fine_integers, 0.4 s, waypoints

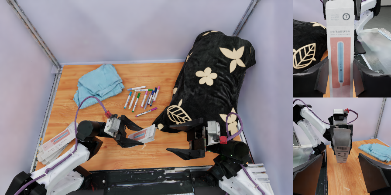R 122 -78 330, 16 94 31, 99 -16 0, 76. L 143 30 271, -17 -98 14, -98 17 3, 47. Camera -34 21 902, 49 -2 -87, -2 -100 1
12228,-7771,32971,-10746,-9105,-14783,7599,14301,2997,27063,10044,-11602,11147,4750

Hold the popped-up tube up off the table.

12255,-7754,32938,-10743,-9106,-14786,7546,14336,2984,27343,10031,-11517,11313,3697
